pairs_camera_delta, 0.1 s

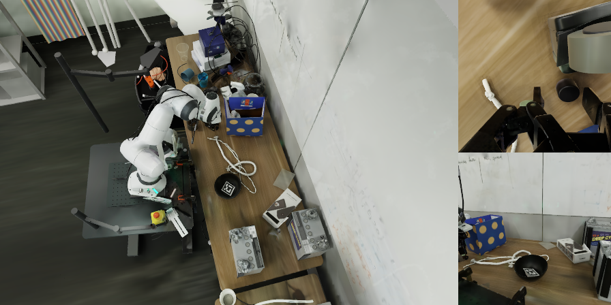R -93 -177 2272, 3 47 88, 54 -75 39, 46. Camera 1980, 0 -46 -89

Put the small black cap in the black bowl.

position x=+7 y=+2 z=+20 rotation rx=+0.1 ry=-0.3 rz=-1.3 grip=+1
